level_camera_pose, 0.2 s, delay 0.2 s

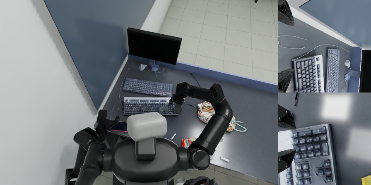R 281 1231 691, 4 97 24, -99 1 14, 45. L -220 1118 541, 11 58 81, 99 0 -13, 92. Camera 1302, -1 84 55, 100 1 0
R570808423504597524401501514045 L445779385511558581599500487092

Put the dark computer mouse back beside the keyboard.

R589806443508595531403500524068
